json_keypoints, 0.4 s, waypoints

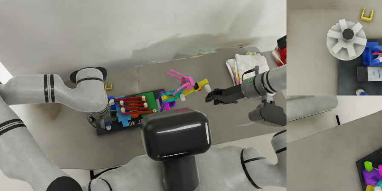R 250 -209 167, 29 39 -87, 21 86 46, 28. L 276 147 99, 18 1 -98, 2 -100 0, 22. Camera -61 85 870, 47 -9 -88, -20 -98 0
{"right": {"points": [215.5, -256.0, 271.8, 244.5, -229.4, 156.0, 254.8, -187.9, 178.1]}, "left": {"points": [255.2, 146.2, 216.7, 276.5, 125.8, 98.5, 275.9, 168.2, 98.7]}}

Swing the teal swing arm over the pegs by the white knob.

{"right": {"points": [241.6, -221.0, 254.5, 274.2, -185.0, 142.3, 275.6, -144.4, 165.5]}, "left": {"points": [255.1, 146.3, 216.5, 276.5, 125.6, 98.3, 275.9, 168.4, 98.5]}}
